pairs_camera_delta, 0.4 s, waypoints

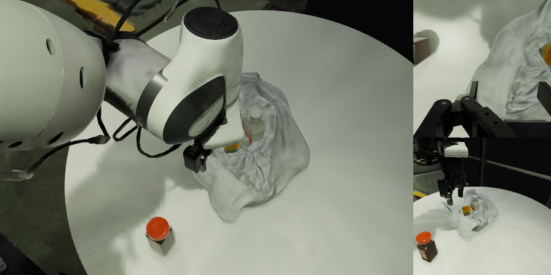R 9 31 806, 1 51 86, 53 -73 43, 69. Camera 873, 0 -52 -85

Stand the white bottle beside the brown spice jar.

position x=+84 y=-87 z=+69 rotation rx=-1.0 ry=-0.3 rz=+0.1 grip=-1
